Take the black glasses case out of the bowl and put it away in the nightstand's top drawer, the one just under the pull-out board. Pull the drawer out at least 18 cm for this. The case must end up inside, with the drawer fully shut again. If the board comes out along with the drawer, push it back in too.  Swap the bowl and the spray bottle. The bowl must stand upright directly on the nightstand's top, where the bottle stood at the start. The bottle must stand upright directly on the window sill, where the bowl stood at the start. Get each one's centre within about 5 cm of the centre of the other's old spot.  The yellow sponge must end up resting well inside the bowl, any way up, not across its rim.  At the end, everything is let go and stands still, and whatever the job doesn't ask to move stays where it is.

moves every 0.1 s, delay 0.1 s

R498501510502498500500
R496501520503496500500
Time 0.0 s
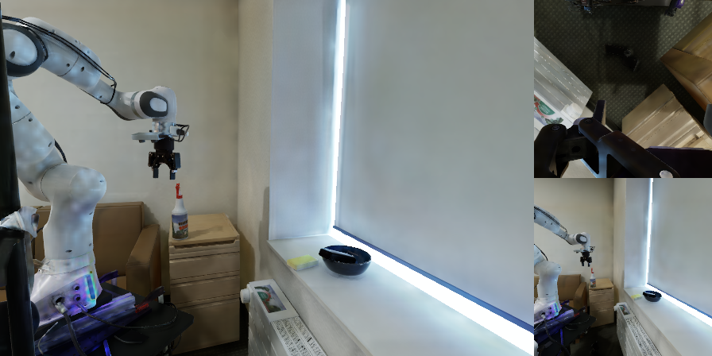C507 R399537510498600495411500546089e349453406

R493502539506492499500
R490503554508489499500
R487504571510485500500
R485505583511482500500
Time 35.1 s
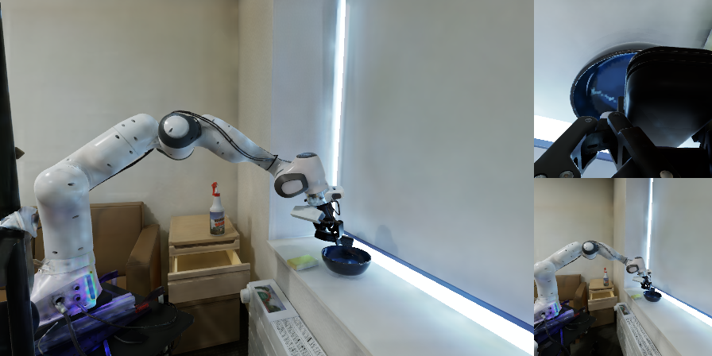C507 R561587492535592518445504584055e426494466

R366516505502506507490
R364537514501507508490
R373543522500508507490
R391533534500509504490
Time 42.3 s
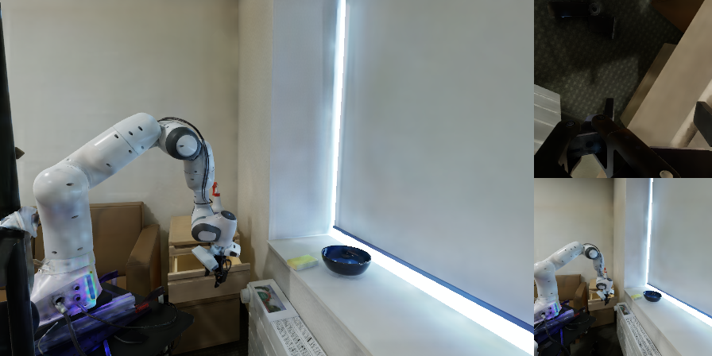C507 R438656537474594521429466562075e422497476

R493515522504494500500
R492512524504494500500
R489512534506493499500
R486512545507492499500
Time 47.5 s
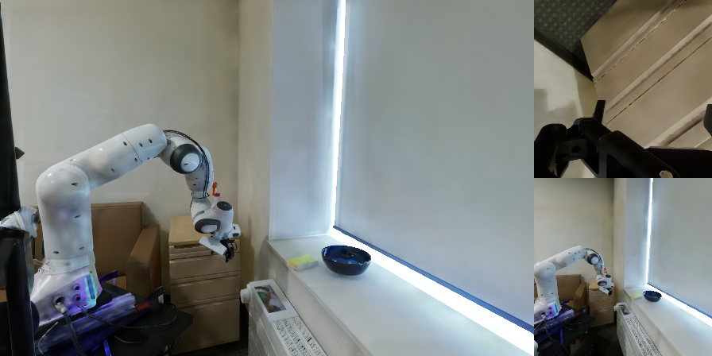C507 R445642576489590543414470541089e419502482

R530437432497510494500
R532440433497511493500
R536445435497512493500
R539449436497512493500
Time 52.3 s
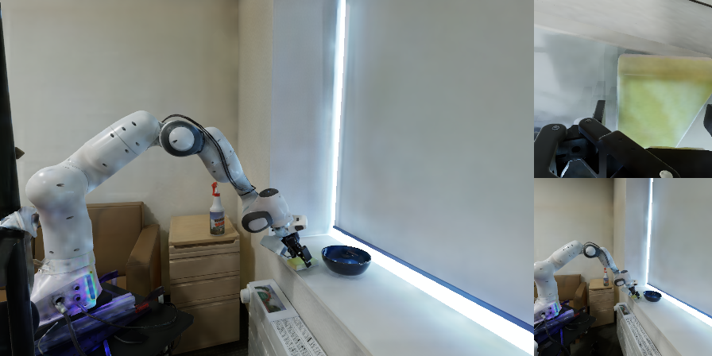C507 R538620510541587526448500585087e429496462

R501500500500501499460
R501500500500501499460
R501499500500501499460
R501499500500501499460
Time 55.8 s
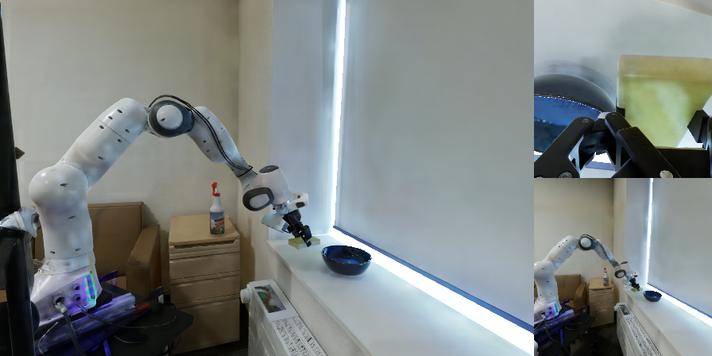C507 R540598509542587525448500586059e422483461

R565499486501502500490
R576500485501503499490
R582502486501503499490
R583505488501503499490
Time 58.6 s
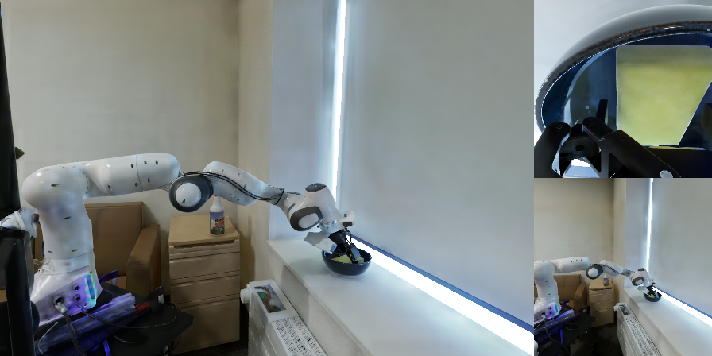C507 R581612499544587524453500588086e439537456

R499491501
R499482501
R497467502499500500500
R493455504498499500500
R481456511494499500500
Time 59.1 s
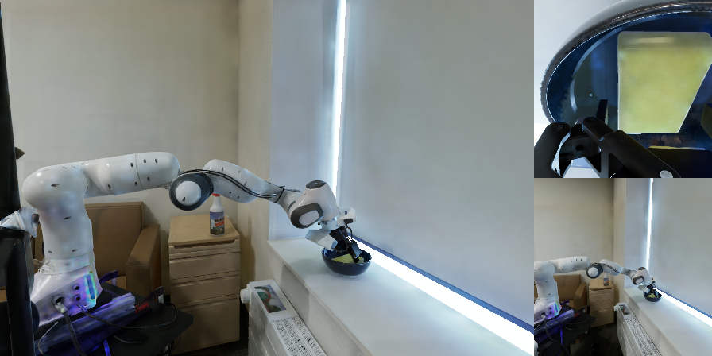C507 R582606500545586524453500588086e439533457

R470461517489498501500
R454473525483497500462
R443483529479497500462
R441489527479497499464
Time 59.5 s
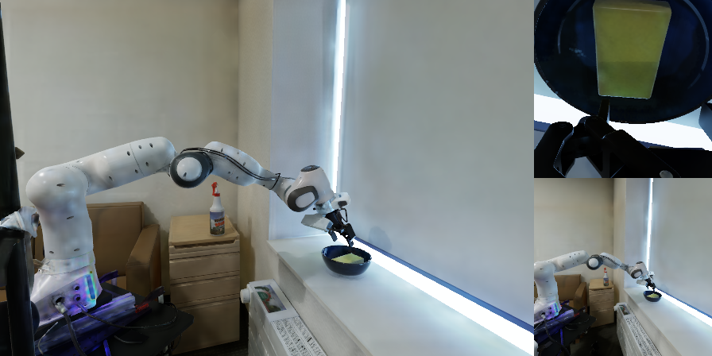C507 R577597507545588517450509586078e436520463

R443491521481498499474
R454492509485499499484
R465492499489500499494
R477493491494500499500
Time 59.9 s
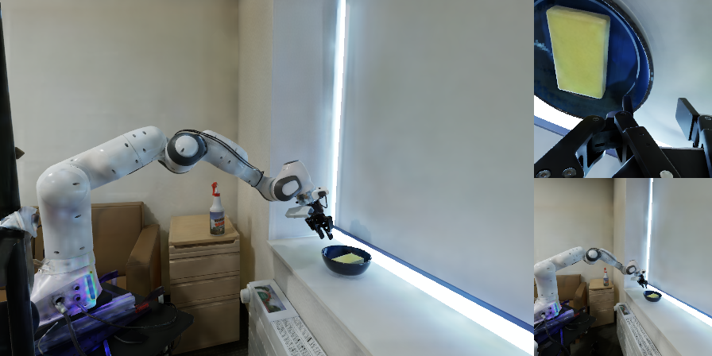C507 R563595519545589502447525581047e428509475

R486494488497500499500
R491494488
R492494490
R492494493
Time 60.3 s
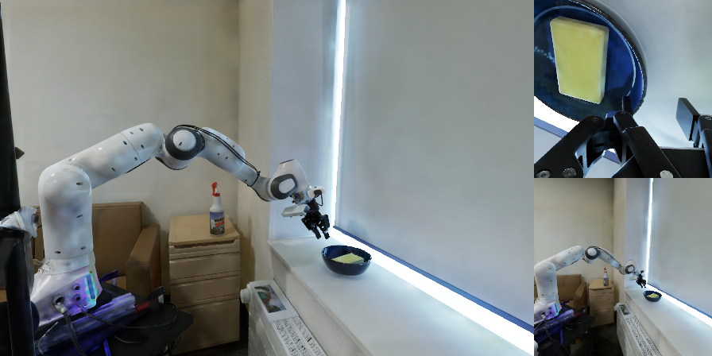C507 R560595518545589499447528580047e426505477

R492494495
R491498494
R490504492
R491509491498501502500
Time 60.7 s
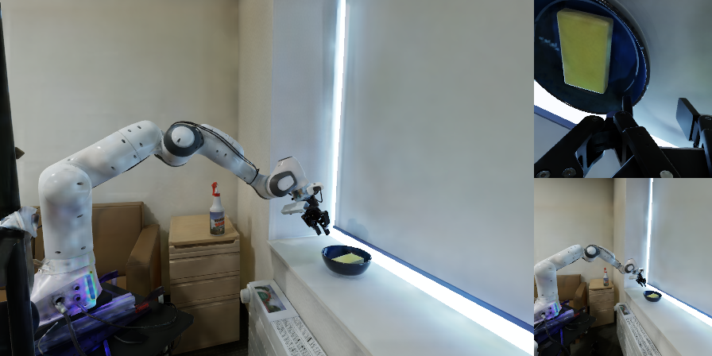C507 R560591518547588500447528580047e424502477

R494511492
R497509495
R500505498
R502502500
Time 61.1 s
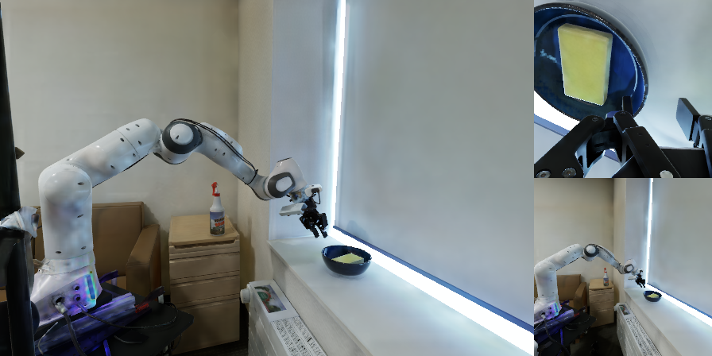C507 R558594516545589498447529580047e424501477

R503500501
R503499502
R503499502
R503500502
R503500502
R503500501
R502501501
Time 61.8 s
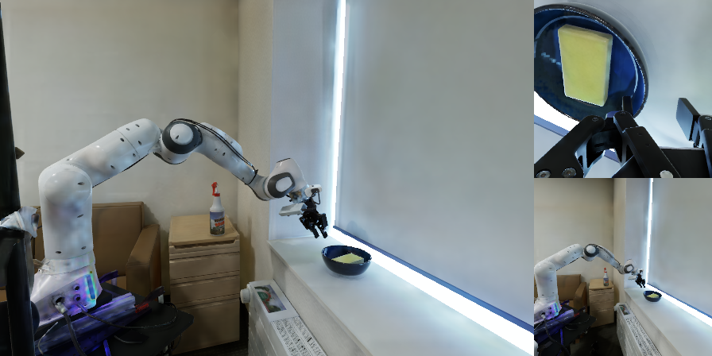C507 R558593516546589498447529580047e424501477

R502502500
R502502500
R501502500
R501502500
hold
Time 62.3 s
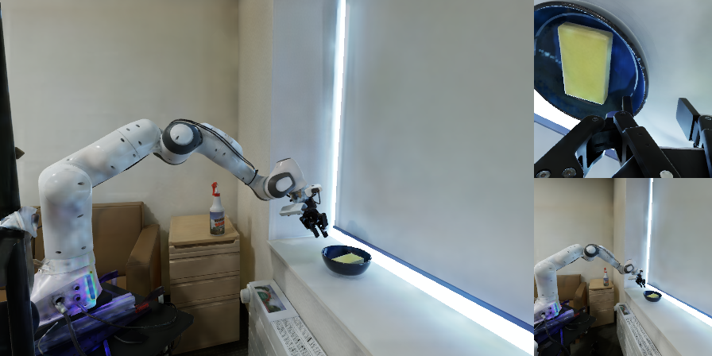C507 R558593516546589498447529580047e424501477

hold
hold
hold
hold
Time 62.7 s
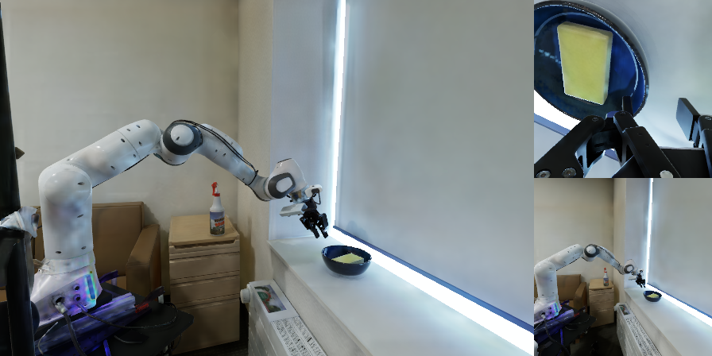C507 R559594517546589498447529580047e424502477

R503507498501500500500
R507514498502499499500
R514526498
R520535500503499497500
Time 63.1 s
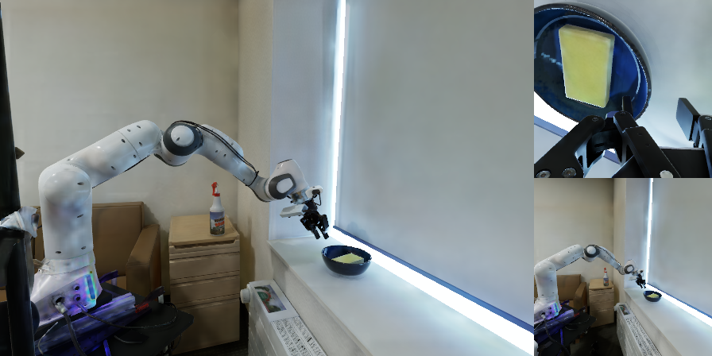C507 R559596515546589497448529580047e425504477

R522536504503498497500
R522534506503498497500
R519525508503498497500
R517518509504499498500
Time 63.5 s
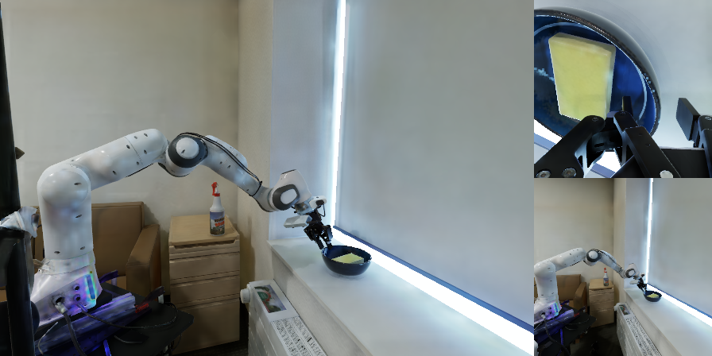C507 R563606513546589497448530580047e429512476

R513510509504499498460
R509505508504499499460
R505502507503499500460
R502501507503499500465
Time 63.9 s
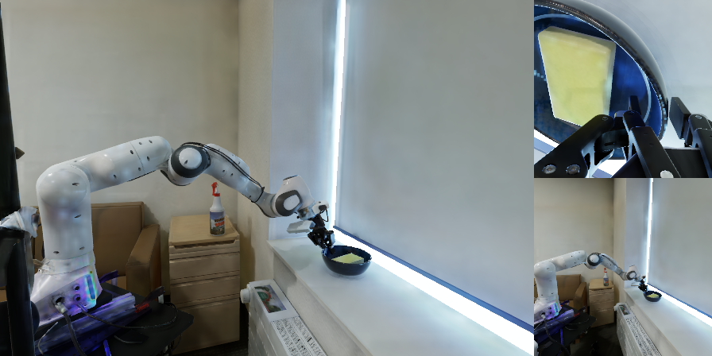C507 R567609514548588498448531580025e431519474

R501500506503500500475
R500500505503500500484
R501499502502500500491
R501498502502499500491
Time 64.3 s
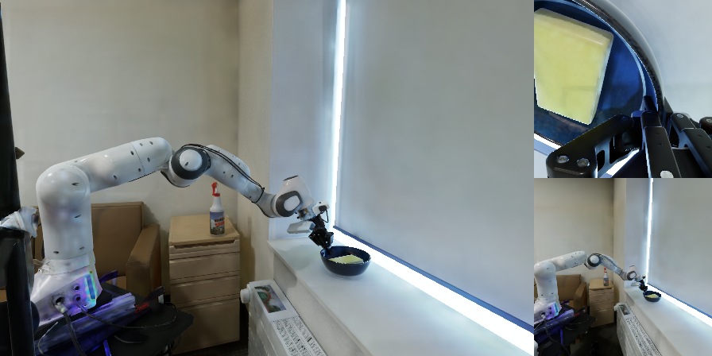C507 R567610515548588499448529580009e431520474

R501491502501499500491
R500483502
R500472502
R500460502
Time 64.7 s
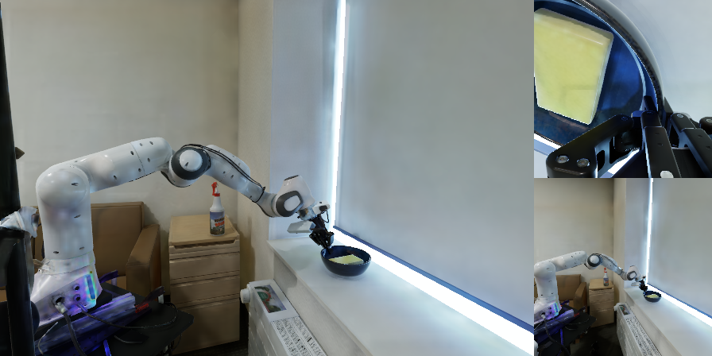C507 R567609515548588500449528581009e431520474

R499457501
R497458500
R496469498
R494479497498498501491
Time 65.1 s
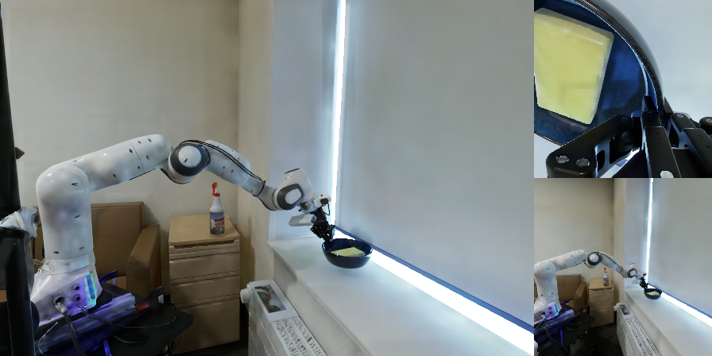C507 R569600517549587501449527582009e431517474

R493487497498498501491
R493490496498498501491
R493489497498498501491
R494488497498498501491
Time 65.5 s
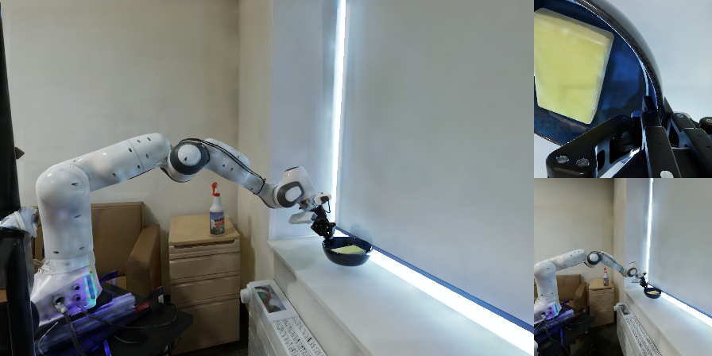C507 R569600516548588501449527581009e430515474

R494489497
R494493497
R494499496
R495504495
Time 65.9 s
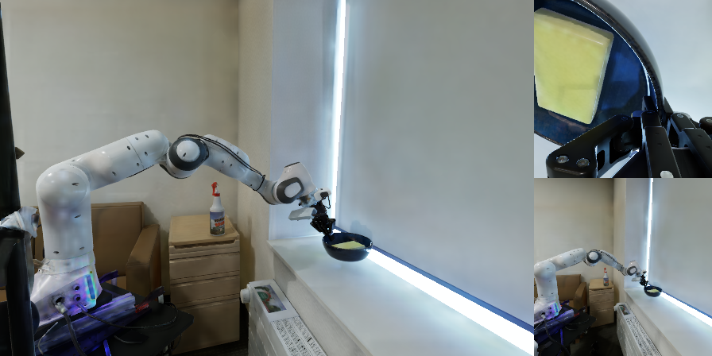C507 R568596517548588502447528580009e430513474

R498506496
R500504497
R502501499
R504499500
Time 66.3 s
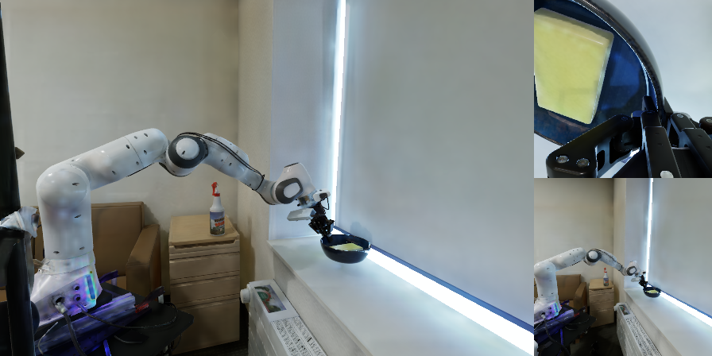C507 R566597516547588501447527580009e429511474

R504498501
R504498501
R504498501
R503499502
R503499502
R503500501
R502501501
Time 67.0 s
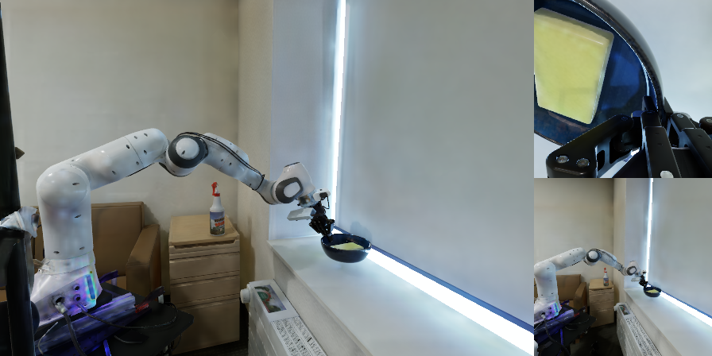C507 R567596516547588501447528580009e429511474

R502502500
R502502500
R502502500
R492502502500499499491
R482502505500498499491
R463501509500496499491
R444499511500494501491
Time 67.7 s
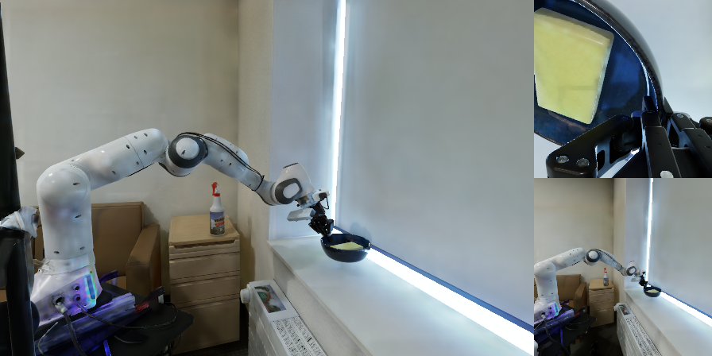C507 R566598518549587502446529579009e427509476

R422495514499492502491
R406492514499490503491
R394490513499489503491
R387490511499489503491
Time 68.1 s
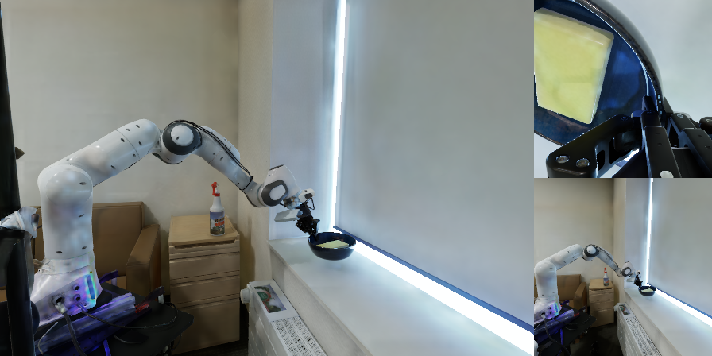C507 R548598526550586506441529575009e419497480

R384491508499489503491
R384491507499489503491
R385491507500489503491
R387491507500489503491
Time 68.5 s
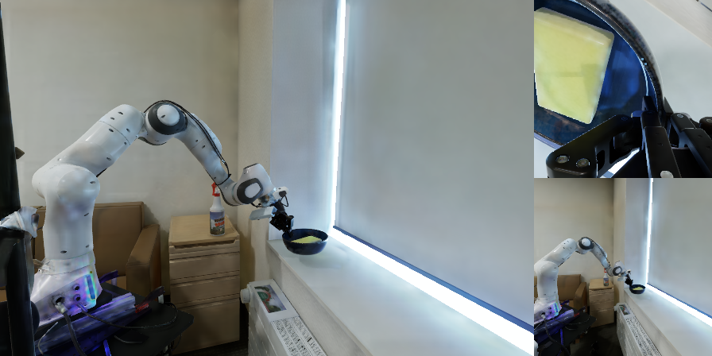C507 R524598532549587509433530568009e406483483

R389490509501489502491
R391490510501490502491
R393491513502490502491
R395492515502490502491
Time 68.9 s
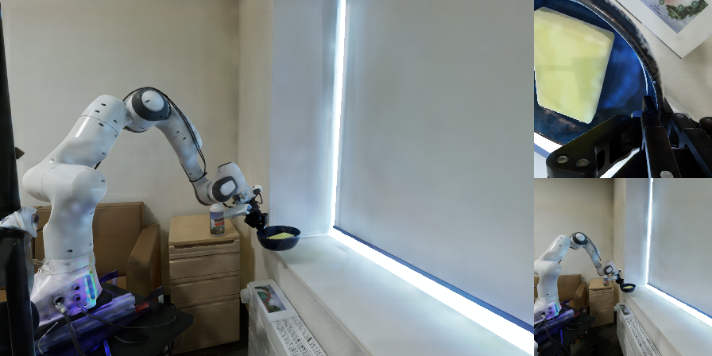C507 R495597538547587514425531559009e391473484

R398493517502490502491
R400493518502490502491
R402494520502490502491
R404495522502490502491
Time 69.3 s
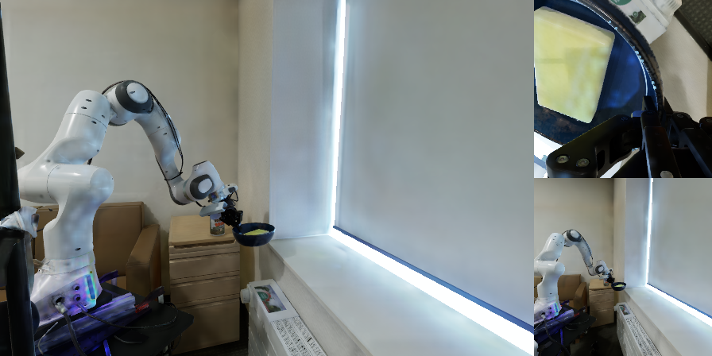C507 R467597547545587519419531550009e375467485

R407497525502490502491
R410498527503490502491
R413500530503491502491
R416501531503491502491
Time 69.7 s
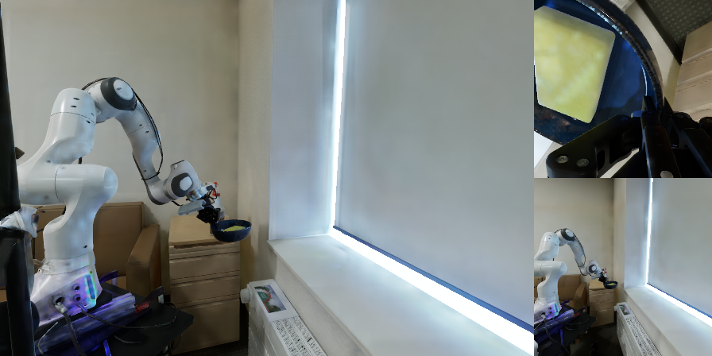C507 R436598559541588525413531538009e358466484

R420503535502491502491e467501496
R424506537501491502491
R429509541500492501491
R432512546499492500491
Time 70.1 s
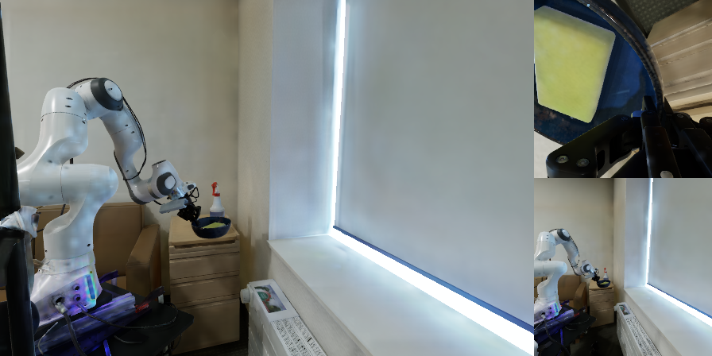C507 R411598571537588531408528529009e347467484

R434514553499491500491
R436517557499491500491
R438518560499491500491
R439519561499492500491
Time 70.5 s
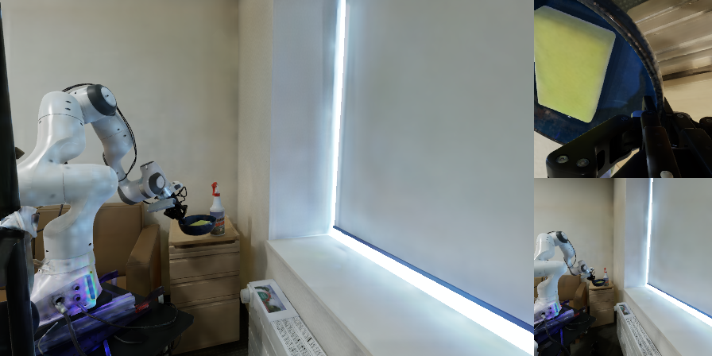C507 R392601586533588535406528519009e340471487

R439520562499492500491
R438520562499492500491
R442521559499492500491
R447521555499493500491
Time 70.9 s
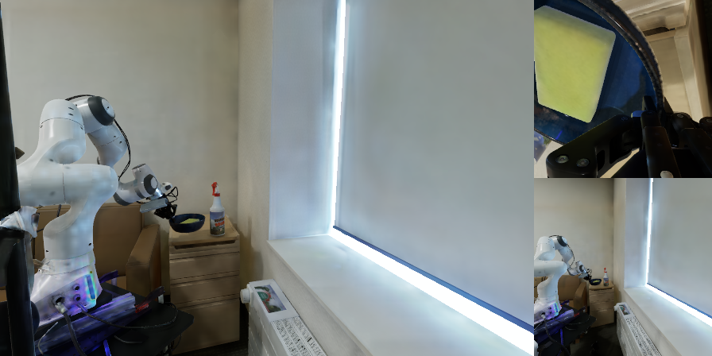C507 R372605604530587539405529509009e334480492

R461525543499496501491
R473529532499498501491
R487534518
R496536509
